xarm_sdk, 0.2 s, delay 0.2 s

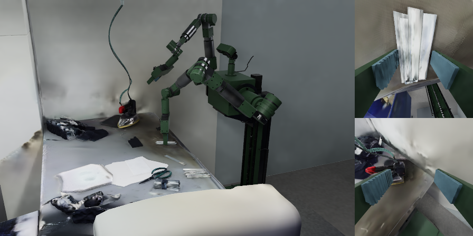R 373 -374 281, 46 -56 -69, -76 -65 2, 74. L 414 23 21, 0 0 -100, -38 -93 1, 52. Camera 948 1674 793, -32 -88 -34, -94 34 0
right.set_servo_cartesian([372.9, -373.7, 281.0, 178.6, -46.2, -48.6])
right.set_gripper_position(730)
left.set_servo_cartesian([414.1, 22.6, 21.4, 179.7, 0.1, -22.1])
left.set_gripper_position(514)

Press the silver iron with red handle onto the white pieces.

right.set_servo_cartesian([424.0, -348.9, 248.5, 145.0, -38.4, -5.2])
right.set_gripper_position(716)
left.set_servo_cartesian([406.3, 2.0, 34.3, 179.6, 0.1, -22.1])
left.set_gripper_position(550)
